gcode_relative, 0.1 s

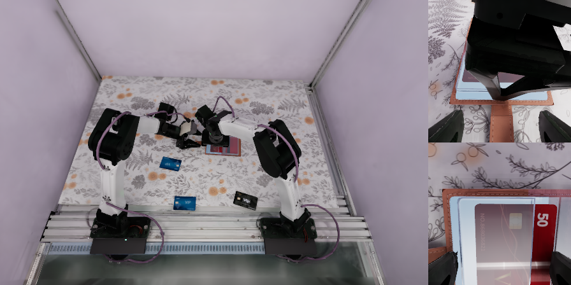R 359 -35 19, 24 -1 -97, -4 -100 0, 70. L 364 39 37, -4 -89 -45, -100 4 1, 58. Camera -110 4 850, 49 -4 -87, 0 -100 4

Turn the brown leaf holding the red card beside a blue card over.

T1 G91 G1 X-1.4 Y1.4 Z-1.4 A0.0 B0.1 C0.3 S64.9
T2 G91 G1 X0.0 Y0.0 Z0.0 A0.0 B0.0 C0.0 S57.9
